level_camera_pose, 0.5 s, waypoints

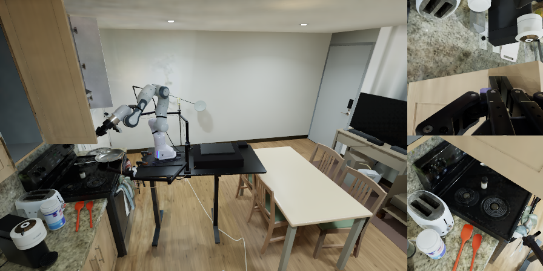R -832 601 1344, -59 54 -60, 72 1 -69, 11. Camera 1212, 0 40 92, 100 0 0
R292650586441554440572501431011

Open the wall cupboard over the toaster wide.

R292650587442556440572500430000
